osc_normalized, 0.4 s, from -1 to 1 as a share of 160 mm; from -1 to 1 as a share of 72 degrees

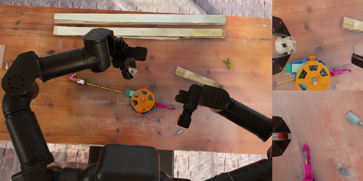R 362 -235 21, 15 -4 -99, 25 97 0, 13. L 461 22 125, -5 -25 -97, -99 17 0, 42. Camera 141 -22 1122, 22 2 -97, 7 -100 0

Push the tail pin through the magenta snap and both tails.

[-0.003, 0.002, 0.046, -0.002, -0.002, -0.002, 1.00, 0.000, 0.000, 0.000, 0.000, 0.000, 0.000, 1.00]
